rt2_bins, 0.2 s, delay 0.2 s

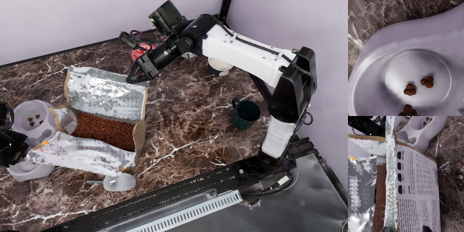R 321 -47 260, -4 85 -52, 65 -38 -66, 31. L 275 365 70, 0 8 -100, 83 -56 -4, 15. Camera -72 -34 790, 41 -15 -90, -32 -95 1

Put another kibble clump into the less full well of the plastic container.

0 128 128 128 128 128 128 170 128 128 128 128 128 128 218
